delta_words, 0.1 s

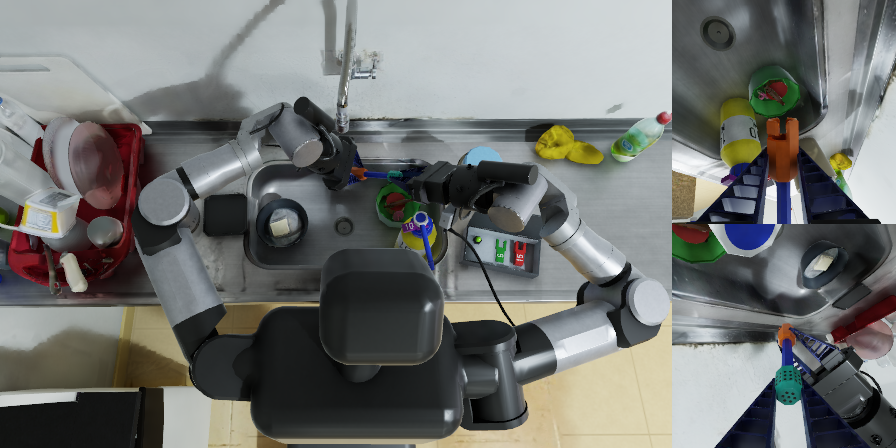R 133 883 421, -66 66 38, -69 -31 -66, 24. L 53 958 466, 45 88 14, 25 -27 93, 28. Camera 1218, 0 94 33, 100 0 0

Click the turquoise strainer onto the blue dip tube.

R left 3 down 3 tipaway 0 close 24 L right 0 tipaway 0 close 28
